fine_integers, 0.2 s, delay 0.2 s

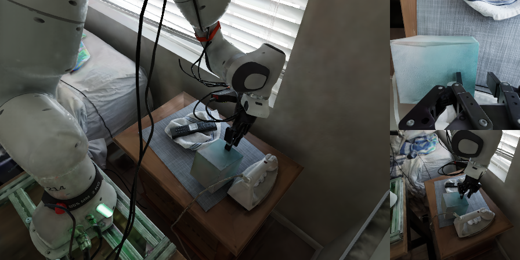R 444 -164 118, -35 3 -94, 93 -5 -35, 42. Camera -24 -414 792, 49 44 -76, 67 -75 0
44383,-16443,11807,-20759,-19580,3517,4246

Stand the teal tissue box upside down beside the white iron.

45973,-16601,10429,-20729,-19293,3798,4228
